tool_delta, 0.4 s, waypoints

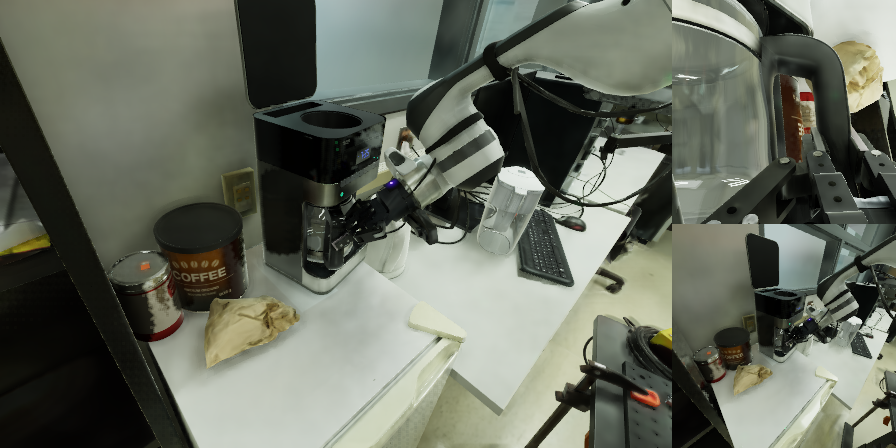R 28 378 514, -78 57 -25, 25 -9 -97, 19. Camera 658, 4 55 83, 100 -7 0

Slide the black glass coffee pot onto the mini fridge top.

R553618414458505473481
